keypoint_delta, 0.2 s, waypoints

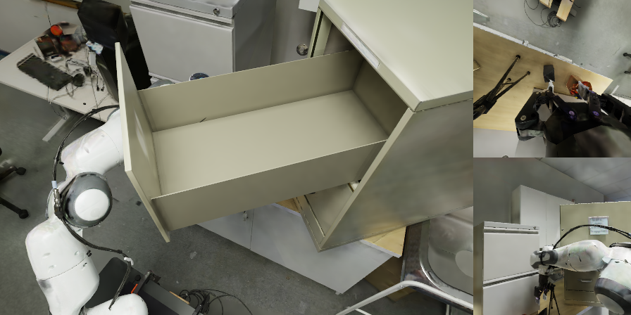R -143 922 759, -8 99 13, -99 -9 11, 61. Camera 1106, -1 81 59, 100 1 0

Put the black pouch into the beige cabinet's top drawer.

R508498496512495499521505504
